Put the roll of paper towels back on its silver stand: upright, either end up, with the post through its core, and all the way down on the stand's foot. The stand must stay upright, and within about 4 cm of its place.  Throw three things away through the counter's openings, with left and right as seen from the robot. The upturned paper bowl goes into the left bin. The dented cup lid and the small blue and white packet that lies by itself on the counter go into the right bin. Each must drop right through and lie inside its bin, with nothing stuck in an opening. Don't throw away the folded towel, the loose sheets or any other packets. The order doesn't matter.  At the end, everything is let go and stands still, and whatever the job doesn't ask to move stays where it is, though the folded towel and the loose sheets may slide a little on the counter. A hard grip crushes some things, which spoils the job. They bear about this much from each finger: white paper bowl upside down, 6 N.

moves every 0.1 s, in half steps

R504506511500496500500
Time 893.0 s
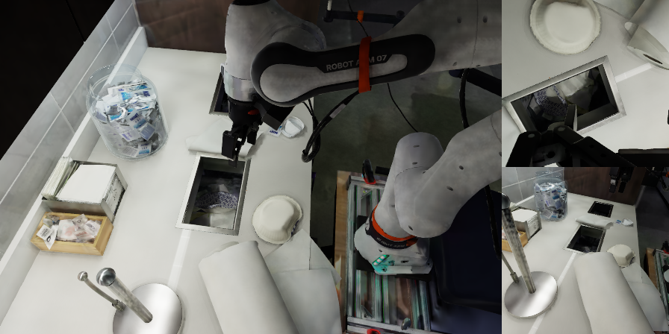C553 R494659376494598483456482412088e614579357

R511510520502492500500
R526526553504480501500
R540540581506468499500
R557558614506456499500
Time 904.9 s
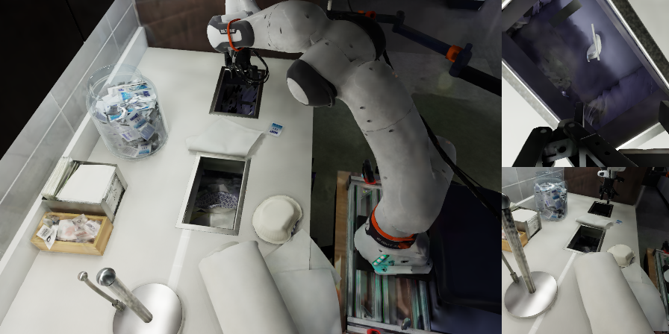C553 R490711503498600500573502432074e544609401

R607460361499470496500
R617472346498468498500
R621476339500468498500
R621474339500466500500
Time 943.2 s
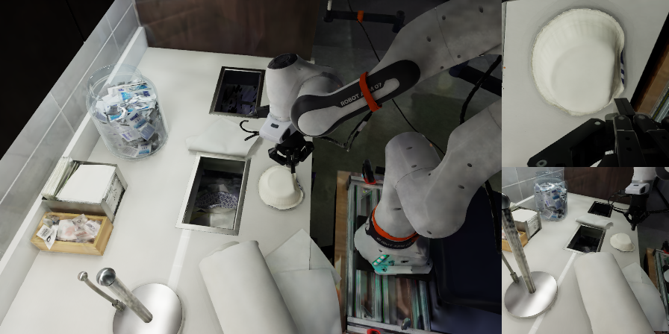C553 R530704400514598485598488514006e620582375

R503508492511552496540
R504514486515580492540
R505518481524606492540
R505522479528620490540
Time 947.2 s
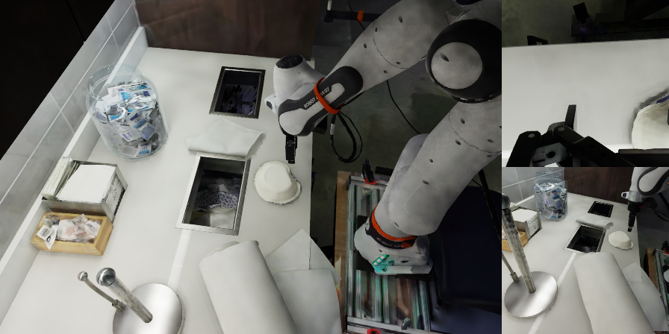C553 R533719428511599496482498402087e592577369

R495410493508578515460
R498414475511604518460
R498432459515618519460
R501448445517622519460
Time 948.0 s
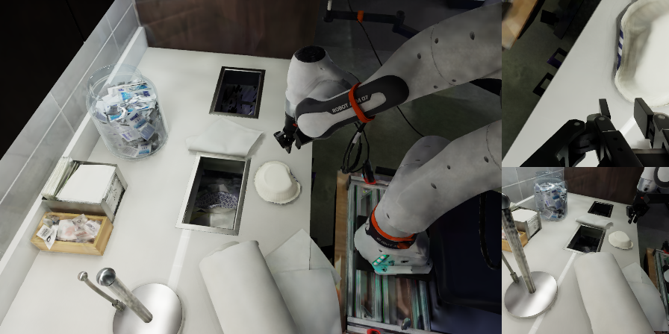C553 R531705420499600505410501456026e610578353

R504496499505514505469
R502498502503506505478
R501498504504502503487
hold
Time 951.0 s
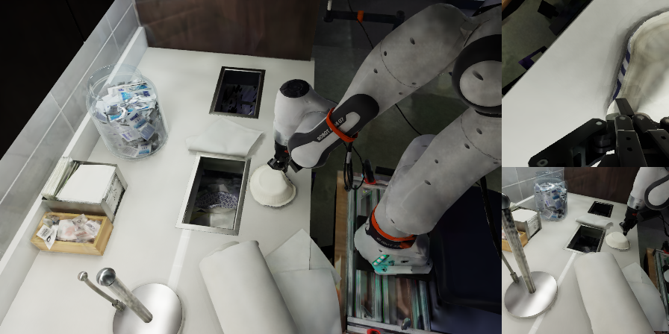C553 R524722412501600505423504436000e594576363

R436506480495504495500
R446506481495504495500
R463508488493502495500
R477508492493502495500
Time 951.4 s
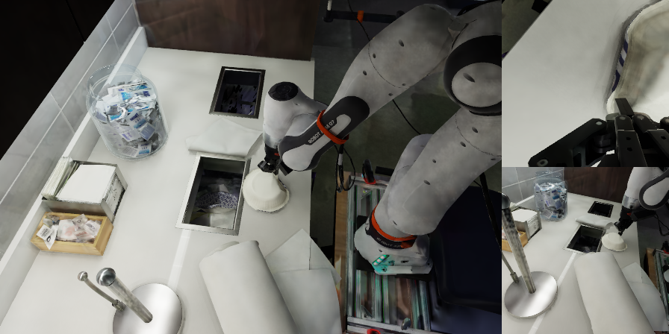C553 R517722410500600506423504437000e590576364

R485508496493502495500
R488508496493502495500
R489506494495502495500
R489506494495502495500
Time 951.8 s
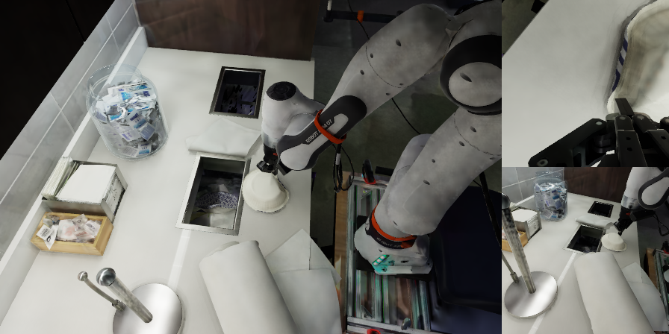C553 R517722410501600505422504437000e589577365

R490506496495502495500
R492506499
R496504501
hold
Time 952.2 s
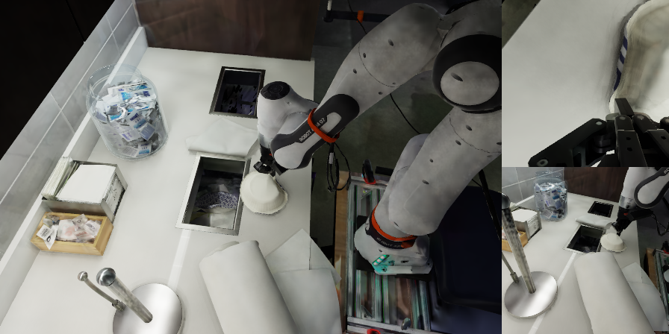C553 R515723409503600503422504438000e587577366

hold
R504498501
R504496501
R504496501
R504496501
R504496501
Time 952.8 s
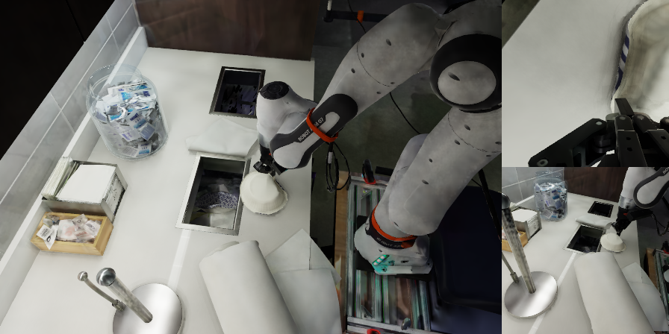C553 R515723410504600503422504438000e586577366

R502496498
R502496498
R502496498
R502496498
R503498496
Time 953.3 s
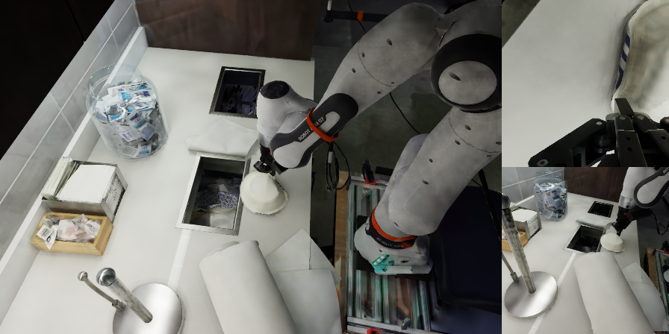C553 R515723410503600503422504438000e586577366

R503498496
R503500496
R505502497
R504502499
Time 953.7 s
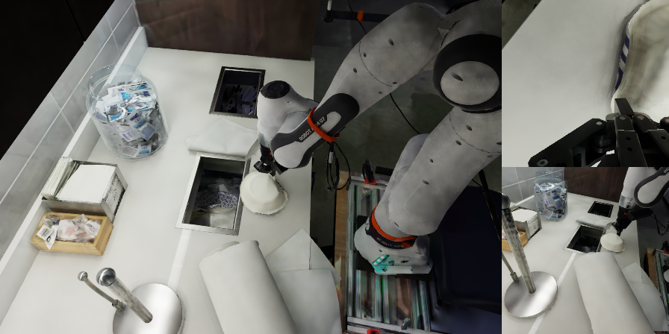C553 R515723409503600503422504438000e587577366

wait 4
R495500495
R491500491500504500500
R487498480500508500500
R482496471500512500500
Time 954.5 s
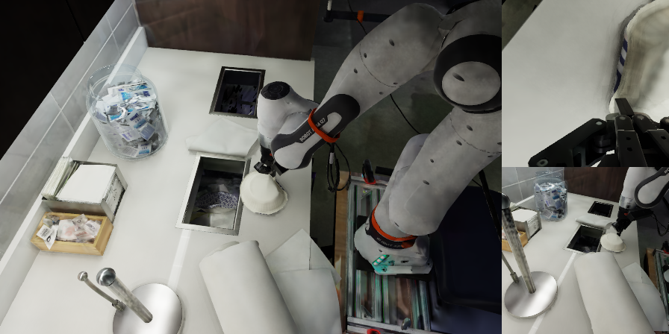C553 R515723408503600502422504438000e587577366

R481496469500514500500
R483496469500514500500
R488498476500510500500
R493500483500508500500
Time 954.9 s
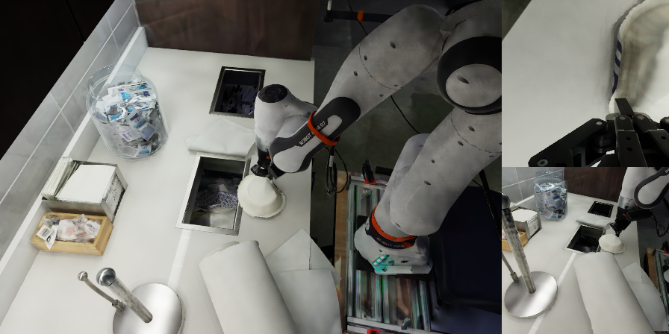C553 R513722405503600502420503441000e587577365

R496500487500506498500
R498500489500506498500
R497500491500506498500
R497500491
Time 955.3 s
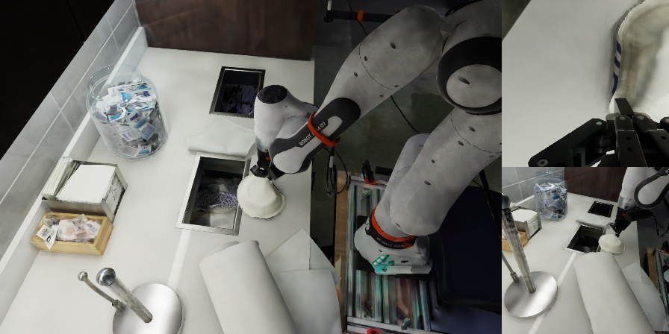C553 R513722405503600502419504442000e587577365

R497500493
hold
hold
R501500504
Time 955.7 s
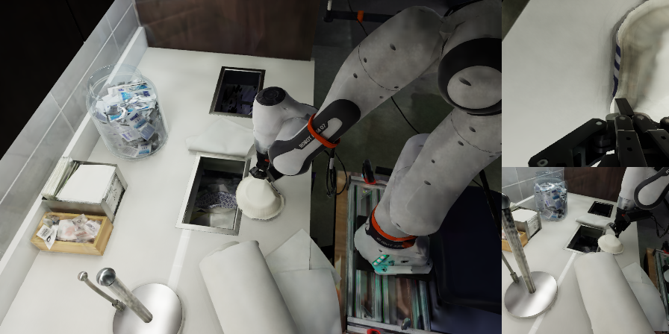C553 R513723404503600502418504443000e587577365

R501498506
R499498506
R499498504
hold
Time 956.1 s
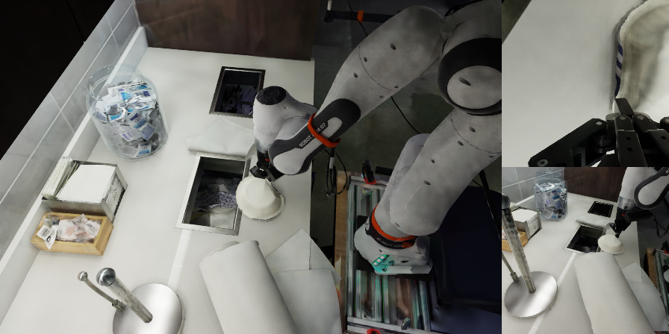C553 R513722404503600502418504443000e587577364

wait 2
R515500496500510500500
R534502491500520500500
R549502471500536500500
R563502449502548502500
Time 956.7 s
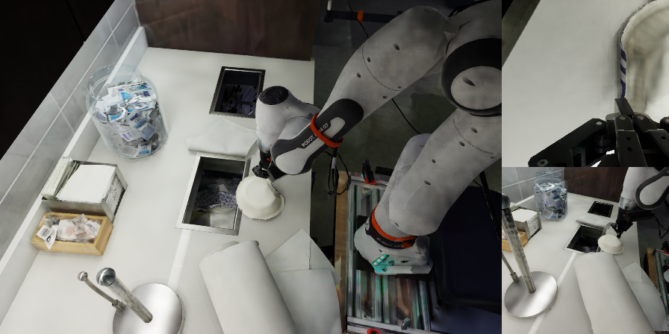C553 R516723403505600502412505453000e589577363

R565502431502558502500
R563500421502564502500
R554500417501568504500
R546498416501568504500
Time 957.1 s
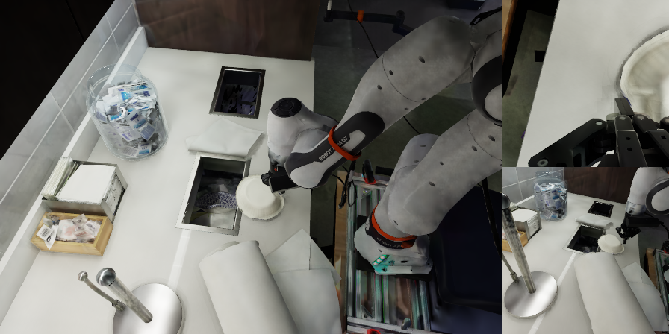C553 R523723393505600500402505482000e597576358

R530500428503556505500
R516500438504544503500
R509500459502528502500
R504500472500516502500
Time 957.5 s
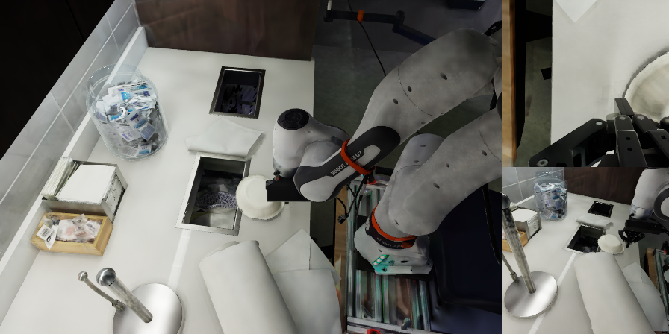C553 R526723385505600501400505503000e602577353

R494502485500508502500
R485502490
R463502490
R440502493
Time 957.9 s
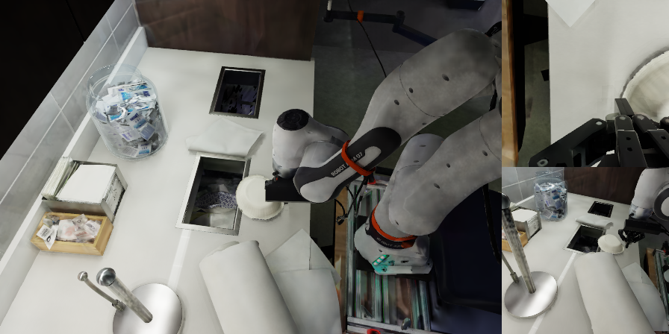C553 R524722385504600501400504505000e602577353

R422502494
R410508496
R406512495
R403516497
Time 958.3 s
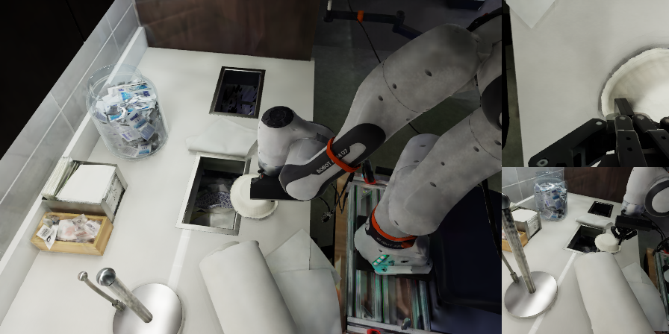C553 R513720385503600502400502506000e595576356

R403516497
R403518497
R405518499
R405518501
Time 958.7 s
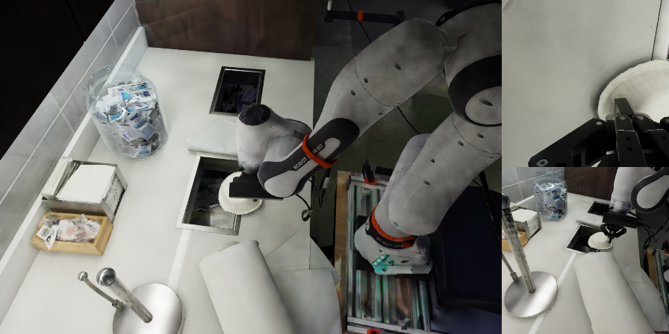C553 R500720385502600500400502506000e585577360

R415504503
R423492502
R447458502
R467428501
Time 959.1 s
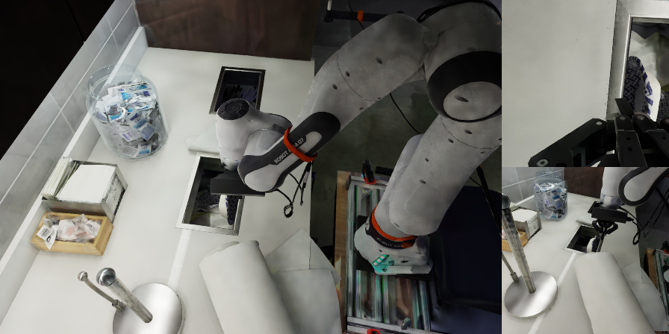C553 R490716385503600499400503506000e580578362

R484428501
R494434499
R500460498
R505484497
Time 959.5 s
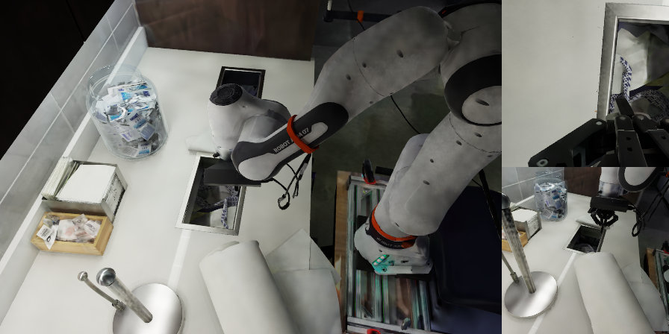C553 R489706386504600500400504505000e584577360

R502500498
R502508498
R502508498
R502508498
R502508498
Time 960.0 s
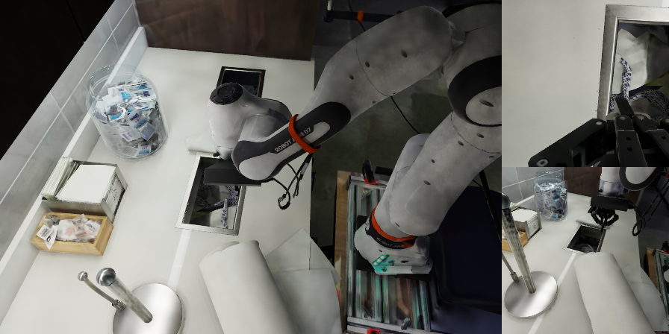C553 R489705385504600500400504506000e585577359

R502508500
R502508502
R501508504
R501506504
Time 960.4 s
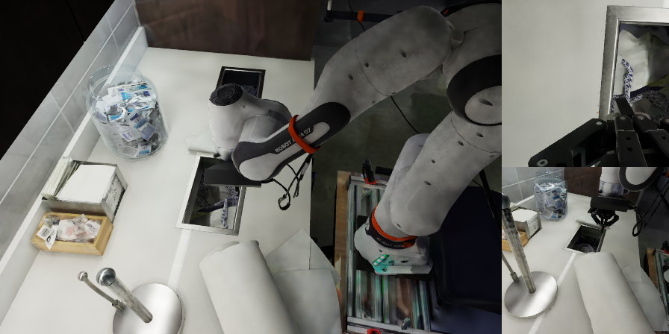C553 R489706385504600500400504506000e585577360

R499504504
hold
hold
hold
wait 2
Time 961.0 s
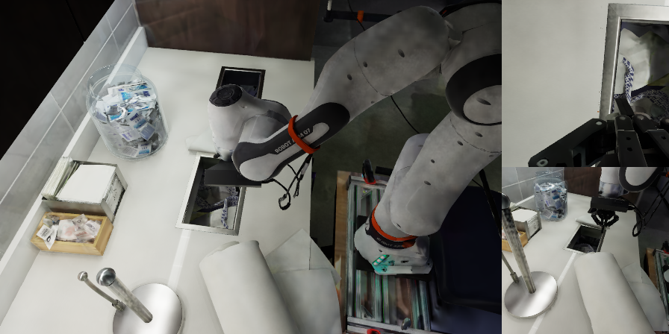C553 R489707385505600500400505506000e585577360

hold
hold
hold
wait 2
R492498485494494501540
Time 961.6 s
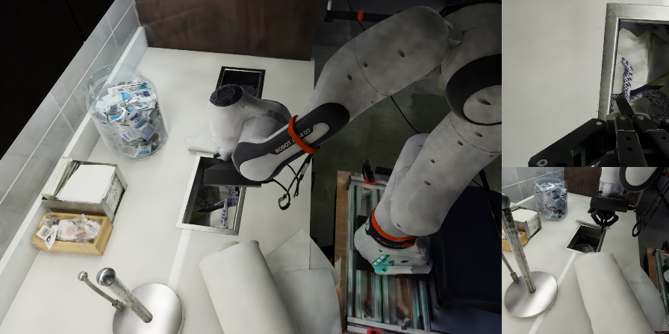C553 R489706385504600501400504506001e585577360

R483496469488488500540
R457488426470470499540
R432480390454454497540
R409472360440442493538
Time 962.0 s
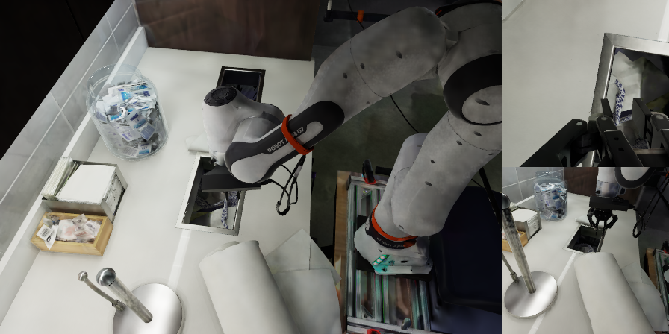C553 R485705375505599490400504492032e581577361

R393468343433434489529
R389470343430432485521
R387474346430432481512
R404482378442446483500
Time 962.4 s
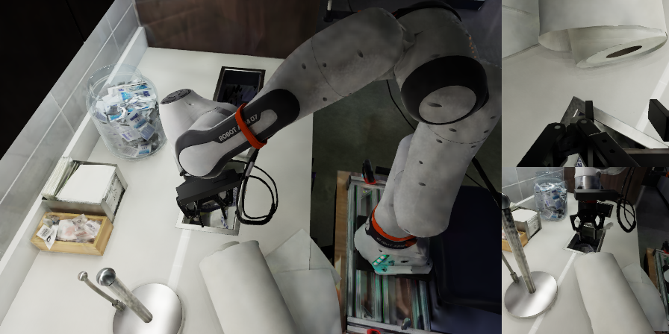C553 R473701353519592466408505461057e567581363

R418488404454458487500
R445490439467474493500
R463488462476484496500
R479482477482490499500
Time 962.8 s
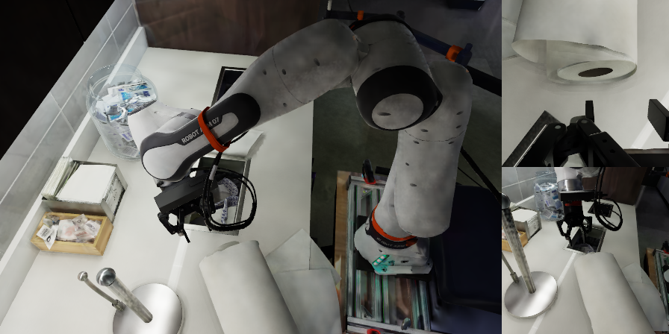C553 R466702346528587459414504449057e554587366

R487478480486494500500
R491476480486496500500
R493478481488496500500
R494484487490496500500
